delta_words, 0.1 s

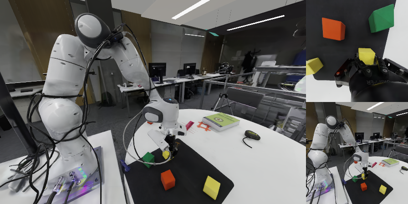R 74 500 422, -1 100 0, -53 0 85, 50. Camera 540, -1 37 93, 100 3 0

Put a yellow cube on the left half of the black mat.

R right 2 tipaway 0 close 40
